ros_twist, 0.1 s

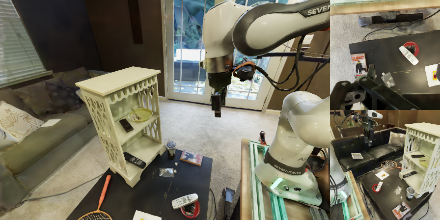R 270 41 677, -18 -6 -98, 6 100 -7, 85. Camera 255 544 967, 40 -76 -52, -89 -44 -4

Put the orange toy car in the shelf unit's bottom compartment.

twist: {linear: {x: 0.053, y: 0.064, z: -0.122}, angular: {x: 0.21, y: 0.16, z: 0.01}}
gripper: {position: 0.080}
